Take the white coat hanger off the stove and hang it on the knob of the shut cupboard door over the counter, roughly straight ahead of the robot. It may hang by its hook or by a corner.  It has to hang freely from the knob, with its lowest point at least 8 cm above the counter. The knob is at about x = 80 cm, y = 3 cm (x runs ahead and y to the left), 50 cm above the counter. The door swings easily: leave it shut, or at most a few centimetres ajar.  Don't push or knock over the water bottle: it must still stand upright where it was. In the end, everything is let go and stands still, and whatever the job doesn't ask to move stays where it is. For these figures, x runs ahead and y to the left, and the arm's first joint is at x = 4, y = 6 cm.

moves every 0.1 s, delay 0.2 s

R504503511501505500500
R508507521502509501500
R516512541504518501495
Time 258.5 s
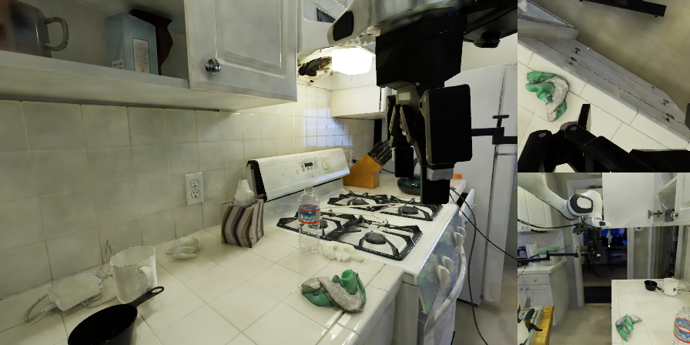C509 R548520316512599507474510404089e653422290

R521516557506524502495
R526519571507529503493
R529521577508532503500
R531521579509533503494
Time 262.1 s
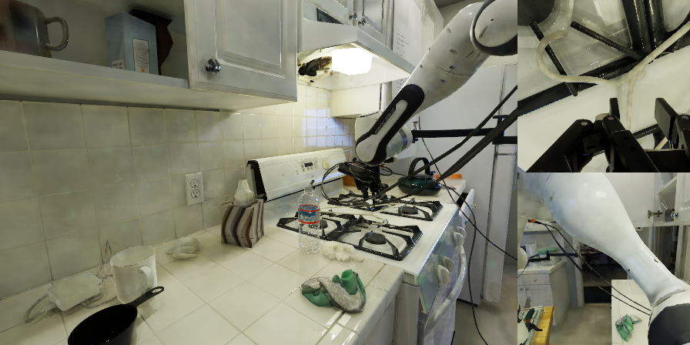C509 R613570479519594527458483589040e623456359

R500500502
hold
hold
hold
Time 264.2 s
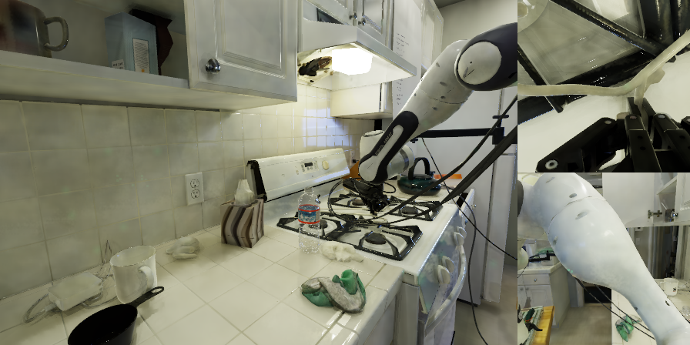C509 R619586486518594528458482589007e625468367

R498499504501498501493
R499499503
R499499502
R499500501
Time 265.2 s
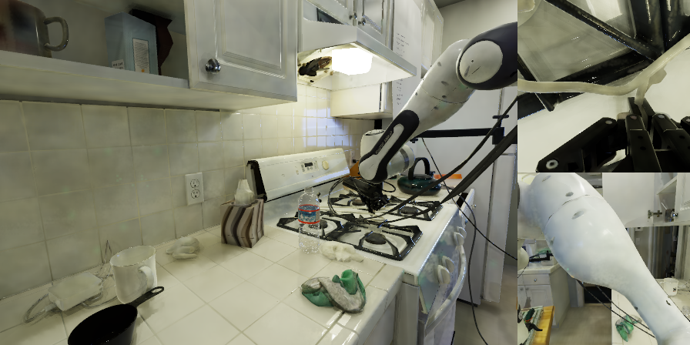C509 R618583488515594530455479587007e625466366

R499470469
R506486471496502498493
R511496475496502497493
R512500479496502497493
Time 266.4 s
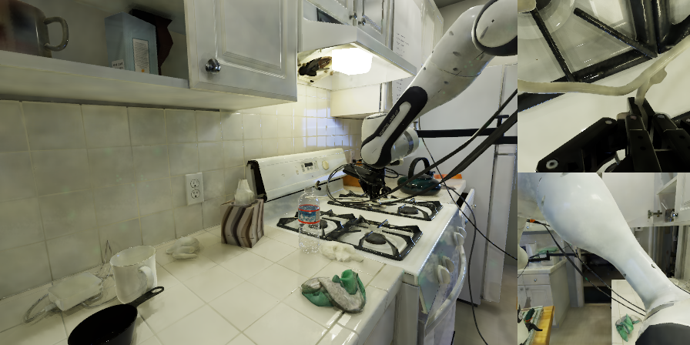C509 R616572480516594529456481588007e625456359

R500501503
R499501503
R499501503
R499501503
R499501503
R505495498499495499493
R511488492499490498493
R519477482497482496493
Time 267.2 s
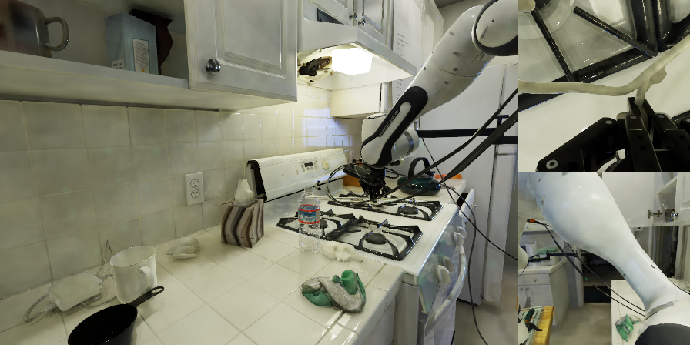C509 R616572480517594529456481588007e625455359

R525466470496475494493
R525457459496469493493
R521451451496465493493
R514450446497463493493
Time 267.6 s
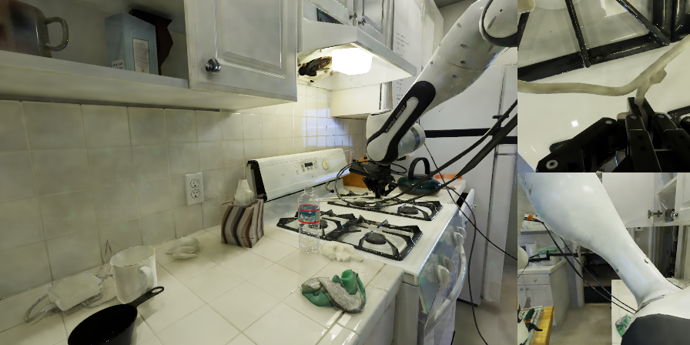C509 R623566477519594529439488578007e629450355

R508452444497462492493
R501455444498462492493
R496457444499462491493
R490459446500462490493
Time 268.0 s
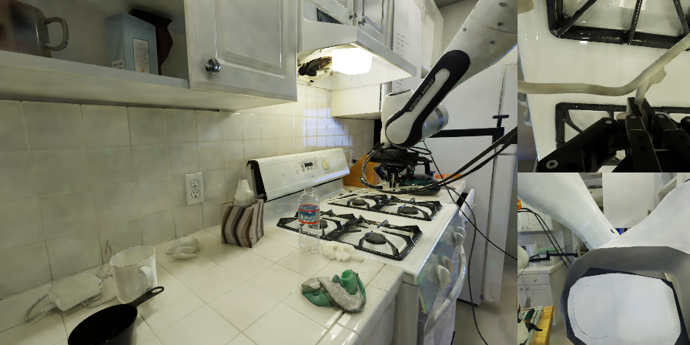C509 R628552465518593532415498553007e635437343

R486460447501462490493
R481462448501462489493
R477463449502462488493
R472464450502462487493
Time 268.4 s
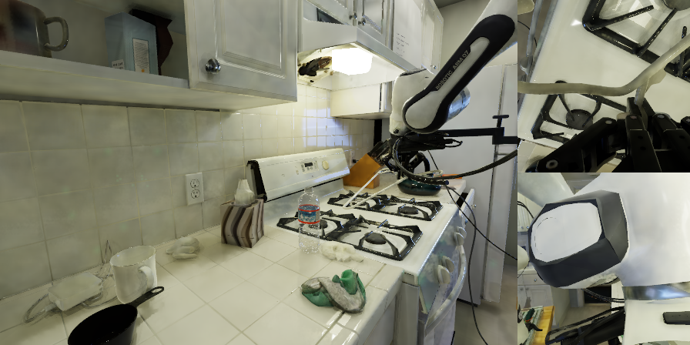C509 R625540453517591537402510520007e640428328

R468465450503463487493
R464466451503463486493
R462467451503464485493
R459468452503464484493
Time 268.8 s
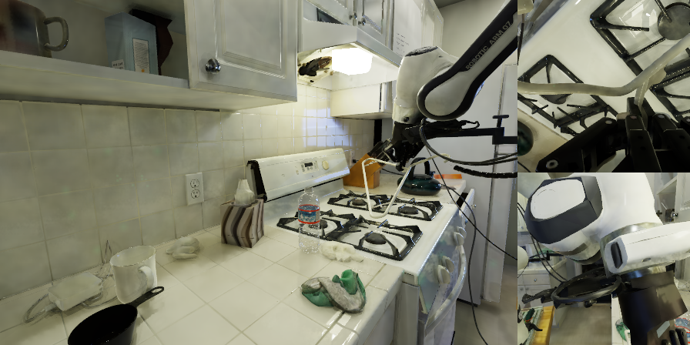C509 R616530441515588545404524486007e644424314

R458469452503465483493
R455470453503465483493
R453471455504465482493
R450472456504465482493
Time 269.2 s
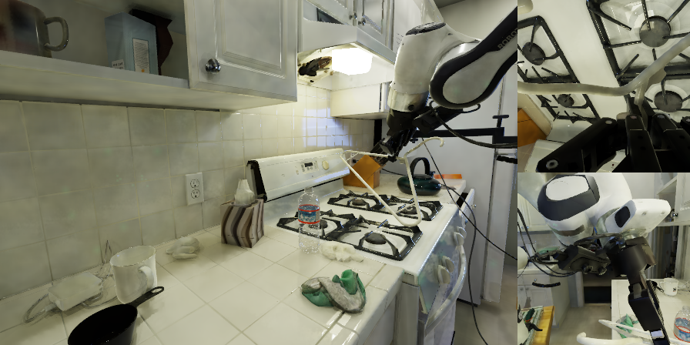C509 R602521430512584553419539456007e647422303

R448474457505466481493
R445475458506466481493
R443476459506466481493
R441477461507466482493
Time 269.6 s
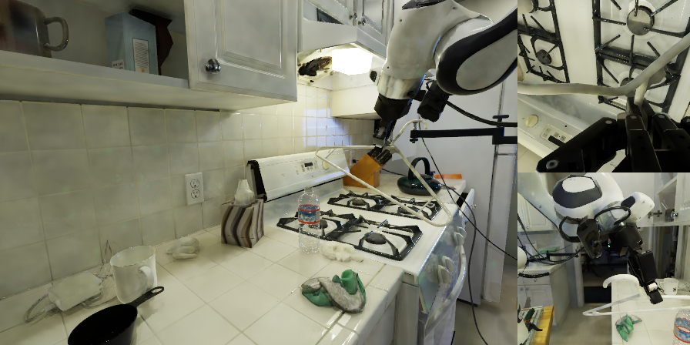C509 R584513419507579561446554436007e650421295

R439477462507466482493
R437478464508466483493
R434477466509466483493
R430477468510466484493
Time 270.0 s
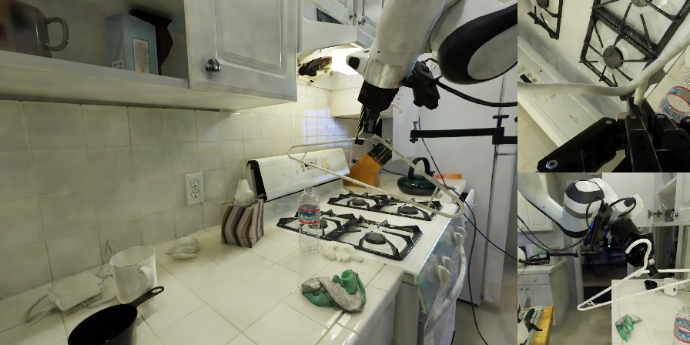C509 R565506407498574567479566428007e650421292

R427478469511466484493
R423481470511465486493
R419484472511465487493
R416487473511464489493
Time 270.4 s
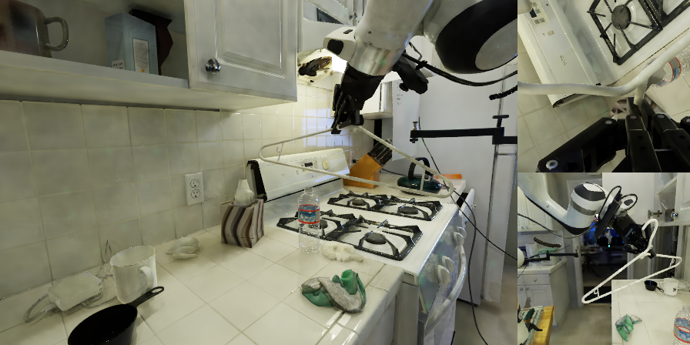C509 R546499397486566574513575435007e649421292

R415488474511463490493
R414490474511463492493
R414490474511463493493
R415491473511463495493
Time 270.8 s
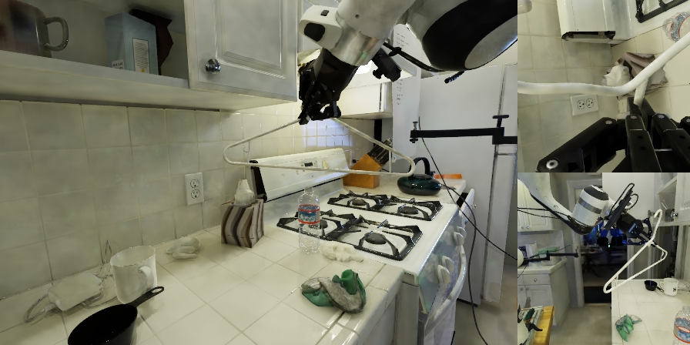C509 R523493389467559574540579454007e644422295

R415491473511462496493
R420493475510464498493
R426494477508466499493
R436496480506470500493
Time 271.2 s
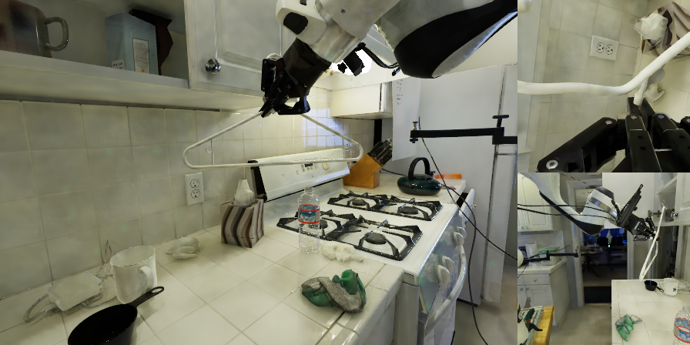C509 R502489381445552566554582481007e637422302

R444497482505473501493
R456498486503478501493
R465498489501483502493
R476499492499488502493
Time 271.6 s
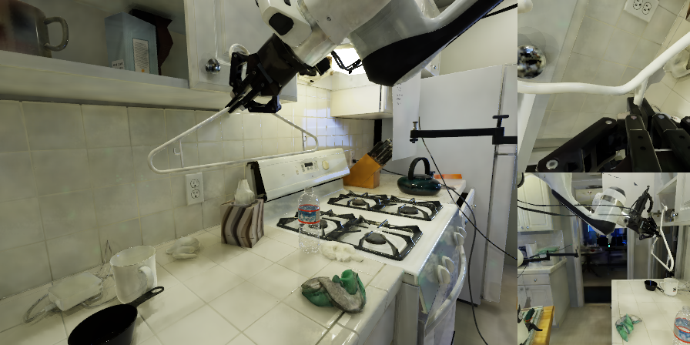C509 R487488376430547554557582502007e630424309

R484500494498492502493
R489501494497494501493
R492501494497495501493
R493501493497495501493
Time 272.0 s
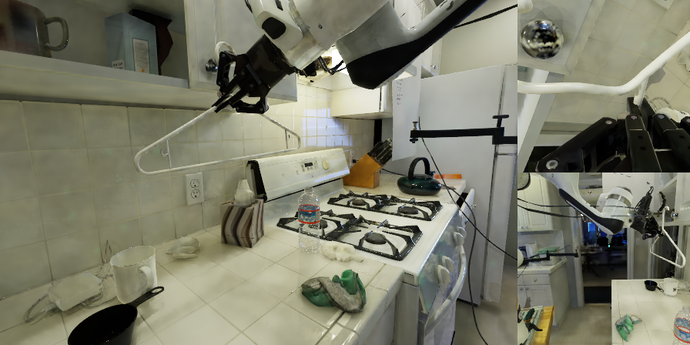C509 R483487376427546550556582507007e627426312

R494501494497495501493
R495501496498496501493
R496501498
R498501499
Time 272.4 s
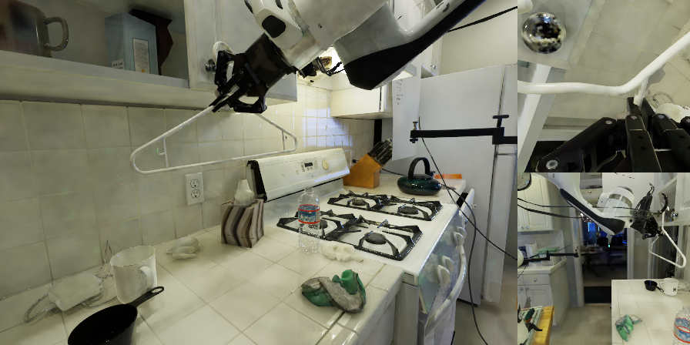C509 R482487375425546547555583507007e626426313

hold
hold
hold
hold
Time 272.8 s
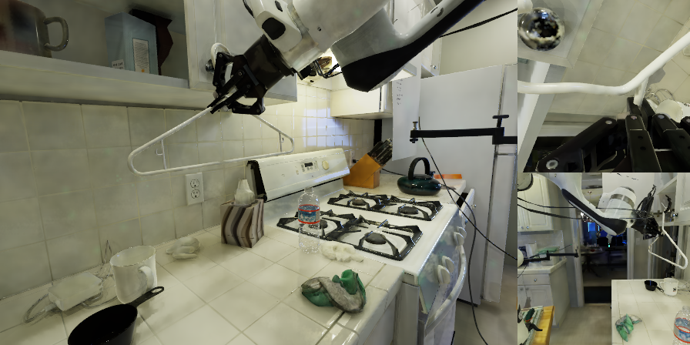C509 R481488375424546545555583507007e625427314

hold
hold
hold
hold
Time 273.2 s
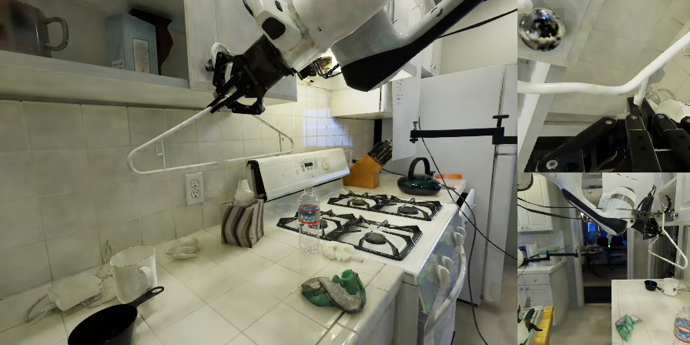C509 R481488375424546546555583507007e625427314

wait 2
R494498503499500501493
R488497508498499502493
R482498513
R478500519
R477505521
R477507520
R481507515
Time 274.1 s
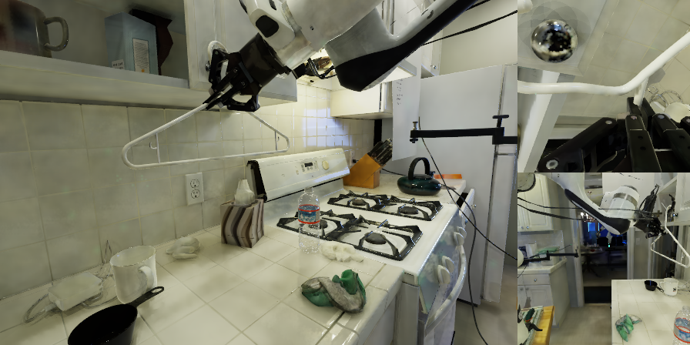C509 R477486378423545545553585506007e623428317

R487510511
R492511507
R495512505
R496510504
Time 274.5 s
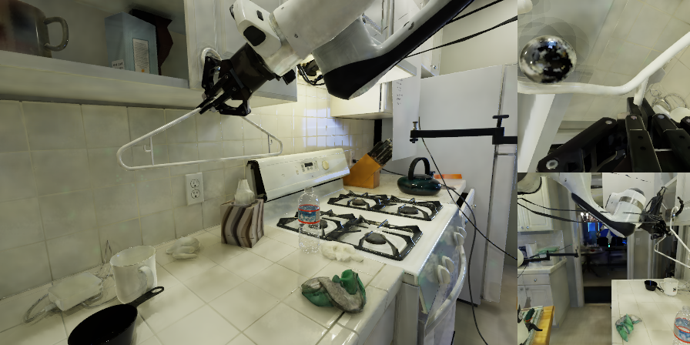C509 R474488382423546545553584506007e619430320

R497509504
R498510503
R498511503
R498509503
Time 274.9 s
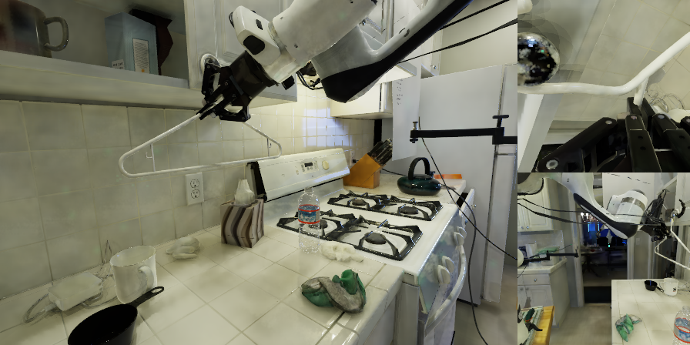C509 R474491382423546545554584507007e618431321

R497506502
R496504502
R496502501
R496502501
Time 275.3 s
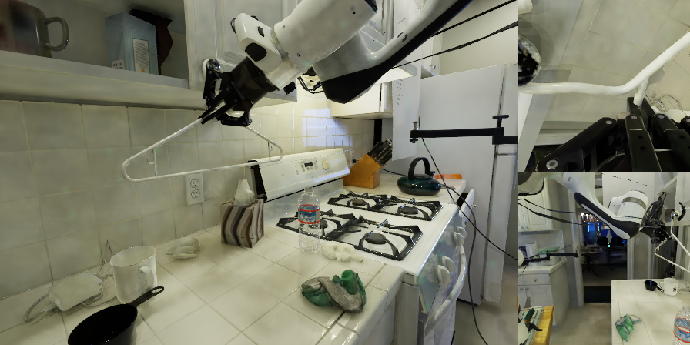C509 R474493382423546545554584506007e618431322

R496502501
R497502501
R497502500
hold
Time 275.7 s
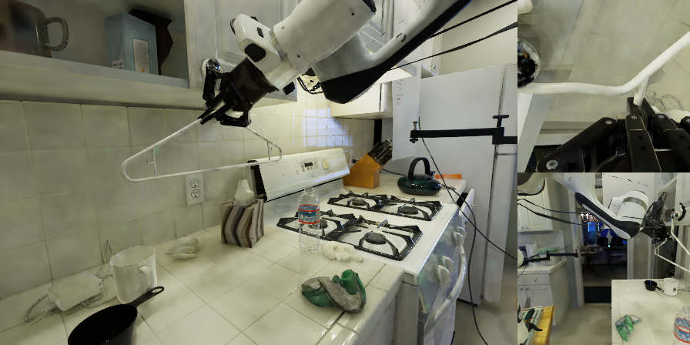C509 R474493383423546544554584506007e618432322

hold
hold
hold
hold
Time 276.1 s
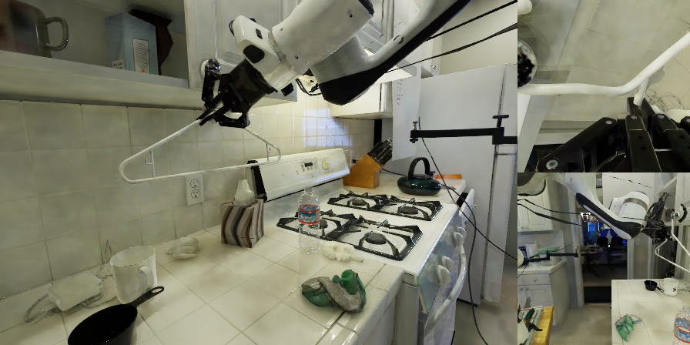C509 R473493383423546544553584506007e617432323

R501500500501500500531
R501500500501500500531
R501499500500500500529
R500499500500501500519
R501500500500501500510
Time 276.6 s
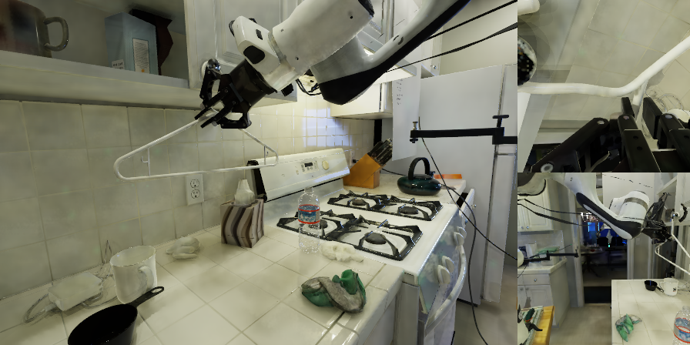C509 R473493383423545544553584507027e617432323

hold
hold
hold
hold
